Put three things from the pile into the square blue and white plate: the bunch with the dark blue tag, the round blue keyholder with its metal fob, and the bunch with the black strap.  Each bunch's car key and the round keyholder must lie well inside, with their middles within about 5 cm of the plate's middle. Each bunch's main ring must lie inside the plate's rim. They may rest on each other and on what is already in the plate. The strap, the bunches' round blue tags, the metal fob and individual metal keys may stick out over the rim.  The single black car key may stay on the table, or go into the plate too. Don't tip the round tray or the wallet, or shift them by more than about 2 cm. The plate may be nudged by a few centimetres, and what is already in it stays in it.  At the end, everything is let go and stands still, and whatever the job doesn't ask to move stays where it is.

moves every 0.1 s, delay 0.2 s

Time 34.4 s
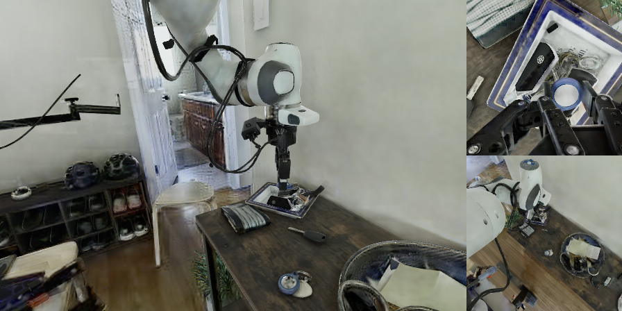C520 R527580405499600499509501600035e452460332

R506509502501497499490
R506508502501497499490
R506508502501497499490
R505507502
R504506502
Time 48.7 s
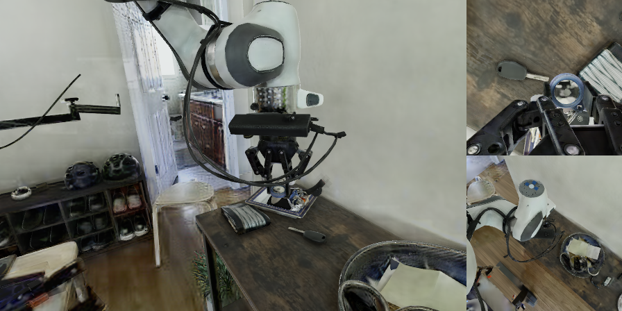C520 R520567374501600500407501538037e438439313

R511498540500481502490
R510498532499484501490
R511498536499483501490
R511499536499483501490
R510498533499485502490
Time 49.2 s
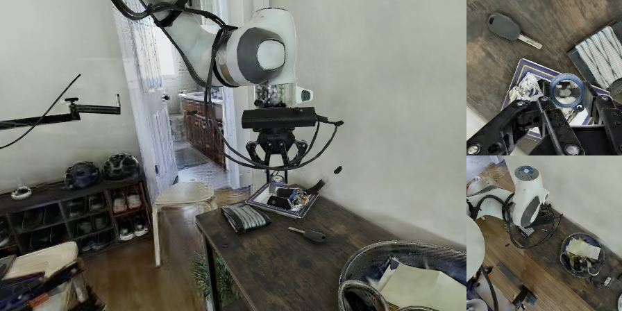C520 R521567387501600500401501516037e443444316

R510499531500486502490
R510500526500488502490
R510501522500490502490
R509500519499491502490
R508500516499493501490
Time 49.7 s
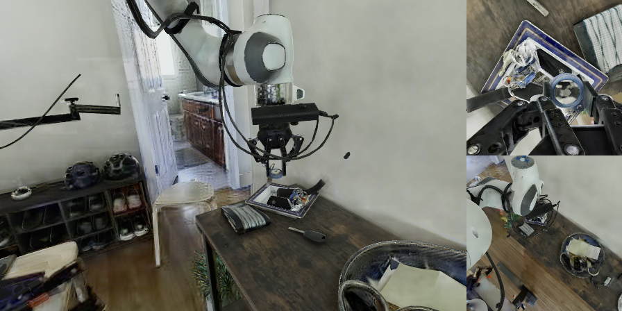C520 R522568398501600501400501498037e447448320

R508498513499495501490
R507498511499496501490
R507498510499496501490
R507498510500495501490
R506499510500495501490
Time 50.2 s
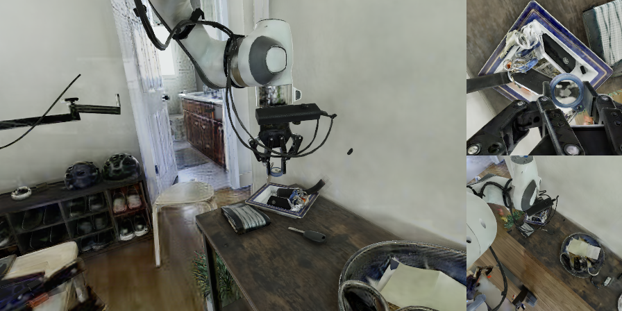C520 R523569402501600500400501490037e449452323

R505498507499497502490
R505497505
R505497503
R505496502
R505496501
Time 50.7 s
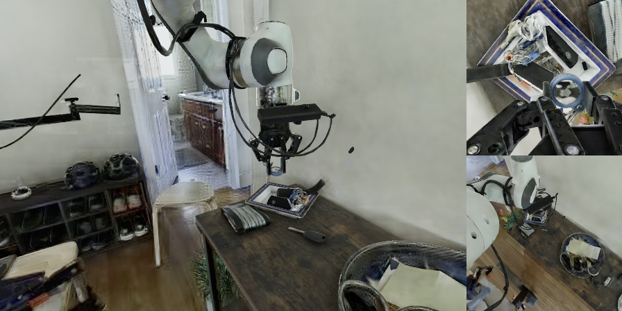C520 R523569404500600500401500486037e450453324

R505496501
R504497502
R503498501
hold
hold
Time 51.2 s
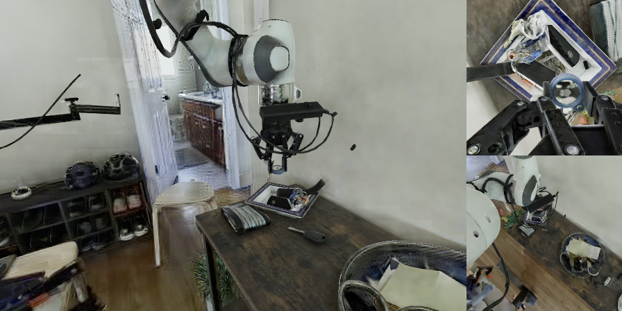C520 R524568405500600499401500486036e451454324

hold
hold
hold
hold
hold
